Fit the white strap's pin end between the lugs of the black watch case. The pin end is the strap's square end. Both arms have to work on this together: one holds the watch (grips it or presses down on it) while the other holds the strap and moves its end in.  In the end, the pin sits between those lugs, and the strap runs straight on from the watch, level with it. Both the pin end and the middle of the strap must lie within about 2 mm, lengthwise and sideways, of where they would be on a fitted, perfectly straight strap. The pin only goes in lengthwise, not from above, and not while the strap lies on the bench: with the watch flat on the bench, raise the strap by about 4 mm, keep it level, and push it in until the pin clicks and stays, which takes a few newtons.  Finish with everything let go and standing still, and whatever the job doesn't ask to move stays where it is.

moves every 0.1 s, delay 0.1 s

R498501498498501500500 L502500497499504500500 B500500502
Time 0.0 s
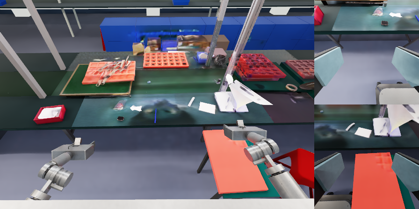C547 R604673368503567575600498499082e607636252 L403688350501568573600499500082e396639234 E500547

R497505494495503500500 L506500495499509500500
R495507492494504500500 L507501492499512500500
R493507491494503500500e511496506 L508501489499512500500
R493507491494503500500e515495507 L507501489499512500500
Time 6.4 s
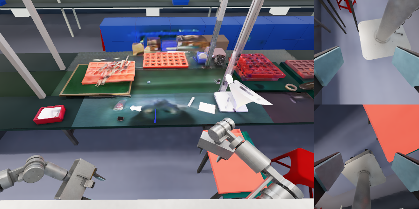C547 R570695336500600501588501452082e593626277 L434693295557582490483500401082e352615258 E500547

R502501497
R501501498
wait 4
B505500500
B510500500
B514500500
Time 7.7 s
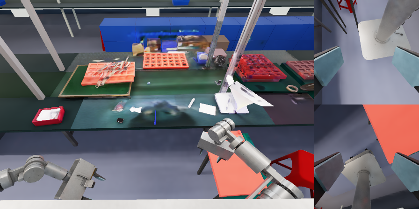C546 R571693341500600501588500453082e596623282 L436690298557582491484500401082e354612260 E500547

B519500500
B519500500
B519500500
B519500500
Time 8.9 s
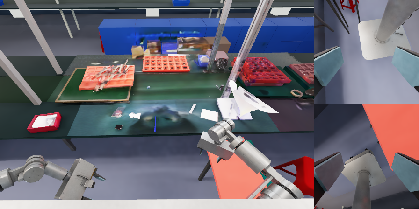C547 R571692337500600501588500452082e594622278 L435689296557582490483500401082e352611259 E500547

B519500500
B519500500
B519500500
B519500500
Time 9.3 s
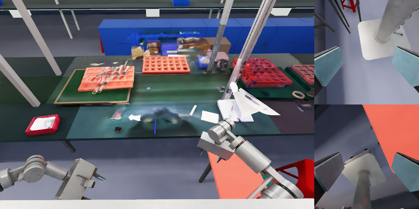C547 R568693336500600501588500452082e592624278 L432691295557582491483500401082e350613258 E500547

B519500500
B519500500
B519500500
B519500500
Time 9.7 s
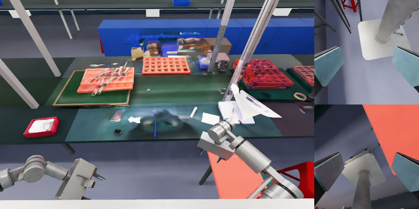C547 R568696337500600501588500452082e592626278 L432694295557582491483500401082e350615258 E500547

B519500500
B519500500
B519500500
B519500500
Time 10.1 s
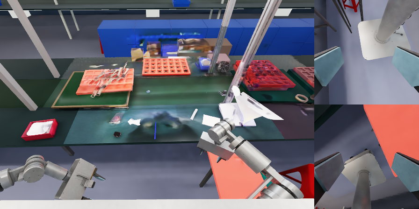C547 R572695337500600501587500451082e595626278 L436693296557582490482500402082e353615260 E500547

B518500500
B518500500
B518500500
B519500500
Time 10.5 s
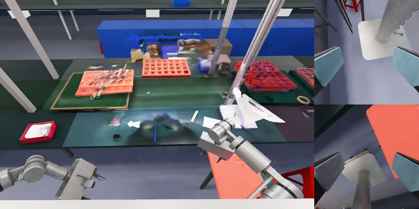C547 R569696335500600501587500451082e592626276 L433694294557582490483500402082e350615257 E500547

B519500500
B519500500
B519500500
B519500500
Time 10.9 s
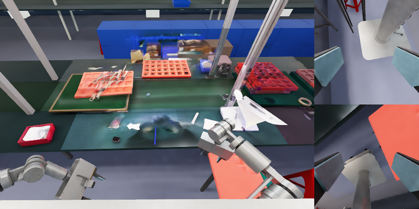C548 R569697336500600501587500452082e592627277 L433694295557582490483500401082e351616258 E500547

B519500500
B519500500
B519500500
B519500500
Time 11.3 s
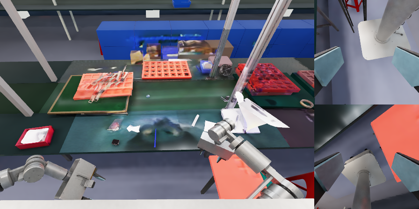C547 R569694339500600501587500451082e593624279 L434691298557582490482500402082e351613262 E500547

B519500500
B519500500
B519500500
B519500500
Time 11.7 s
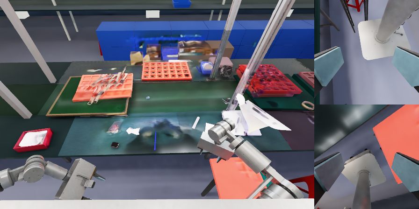C547 R570694336500600501588500453082e594624277 L434691293557582491484500401082e352613255 E500547

B519500500
B519500500
B518500500
B518500500
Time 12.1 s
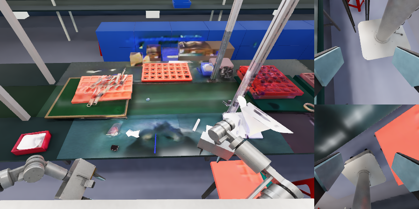C546 R570693336500600501588500452082e594623277 L435691295557582491483500401082e352612257 E500547

B518500500
B519500500
B519500500
B519500500
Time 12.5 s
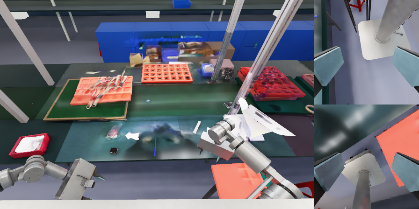C547 R571691337500600501587500450082e594622277 L435689297557582490481500402082e352611262 E500547

B519500500
B519500500
B519500500
B519500500
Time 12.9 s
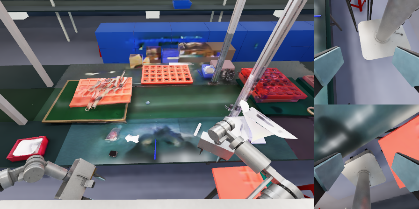C547 R572695337500600501588500452082e595626278 L436693296557582490483500401082e353615259 E500547

B519500500
B519500500
B519500500
B519500500
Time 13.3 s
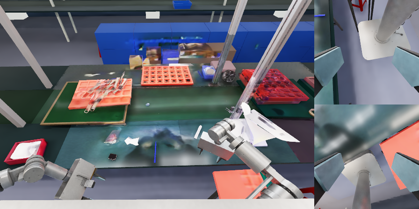C547 R571693338500600501588500452082e595623280 L436690296557582491484500401082e353612259 E500547

B519500500
B519500500
B519500500
B519500500
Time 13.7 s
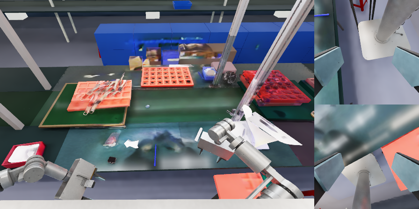C546 R570692340500600501587500452082e593622281 L434689298557582490483500401082e351611262 E500547

B519500500
B518500500
B518500500
B518500500
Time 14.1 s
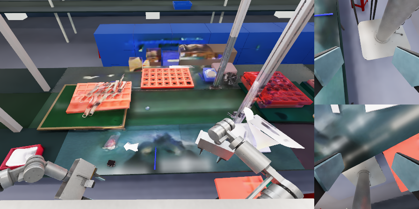C547 R570693339500600501588500453082e594623281 L435690296557582491485500401082e353612257 E500547

B519500500
B519500500
B519500500
B519500500
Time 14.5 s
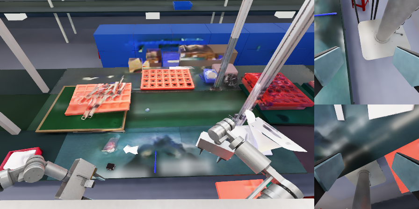C547 R569695338500600501587500451082e592625279 L433692297557582490483500402082e350614260 E500547

B519500500
B519500500
B519500500
B519500500
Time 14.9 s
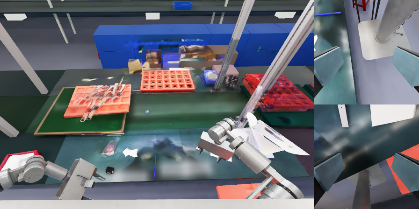C547 R570694338500600501588500452082e593624279 L434692297557582490483500401082e351613260 E500547

B519500500
B519500500
B519500500
B519500500
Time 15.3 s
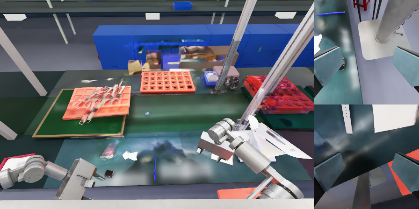C547 R568696338500600501588500452082e591626279 L432693296557582491484500401082e350615258 E500547

B519500500
B519500500
B519500500
B518500500
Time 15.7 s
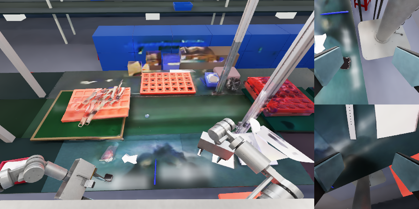C546 R568689336500600501587500452082e591619277 L432686295557582490483500401082e349608259 E500547

B518500500
B518500500
B519500500
B519500500
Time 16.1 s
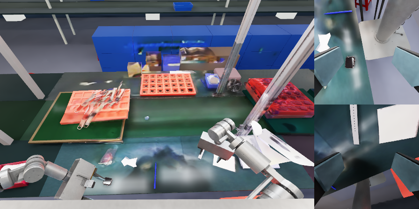C547 R570694338500600501587500451082e593624279 L434692297557582490482500402082e351614261 E500547

B519500500
B519500500
B519500500
B519500500
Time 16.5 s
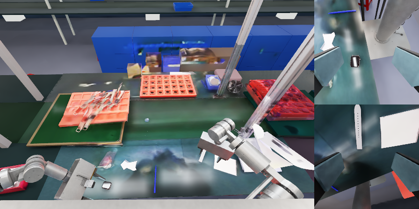C546 R570692339500600501588500452082e593622280 L434689298557582490483500401082e351611261 E500547

B519500500
B519500500
B519500500
B519500500
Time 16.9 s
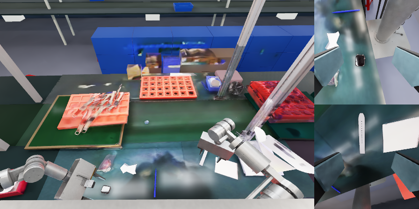C547 R570692334500600501587500450082e593623275 L434690295557582489481500402082e351612260 E500547

B519500500
B519500500
B514500500
B509500500
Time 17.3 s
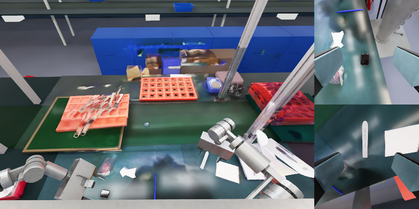C547 R568693339500600501588500453082e593624280 L433691296557582491484500401082e351613257 E500547

hold
hold
hold
hold
R500506501500500501460 L500506500500501500471
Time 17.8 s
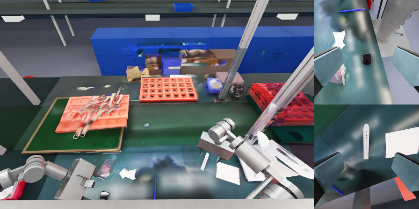C546 R571693339500600501588500452082e595623280 L436690298557582490483500401082e353612261 E500547

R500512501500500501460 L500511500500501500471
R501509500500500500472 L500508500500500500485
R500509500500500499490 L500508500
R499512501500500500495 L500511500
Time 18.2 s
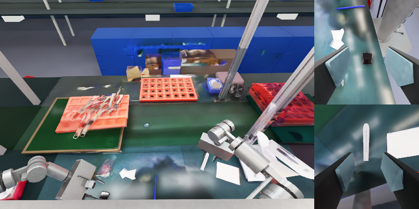C546 R571697340500600501587501451042e595623280 L435694298556582490482501402056e355614261 E500547

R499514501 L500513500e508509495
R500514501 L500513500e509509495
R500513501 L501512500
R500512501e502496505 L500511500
